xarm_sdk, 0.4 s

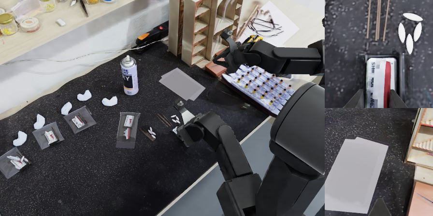R 465 -141 128, 79 20 -58, 24 -97 0, 0. L 378 112 17, 57 -2 -82, -4 -100 0, 23. Camera -66 626 920, 48 -45 -75, -69 -72 0
right.set_servo_cartesian([465.0, -141.4, 128.2, -179.8, -54.8, 13.9])
right.set_gripper_position(0)
left.set_servo_cartesian([378.0, 111.7, 17.2, -179.9, -35.1, -2.4])
left.set_gripper_position(196)

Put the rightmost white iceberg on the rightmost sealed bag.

right.set_servo_cartesian([464.9, -141.3, 128.1, -179.9, -54.8, 14.0])
left.set_servo_cartesian([391.5, 114.8, 62.2, -180.3, -36.4, -3.5])
left.set_gripper_position(531)
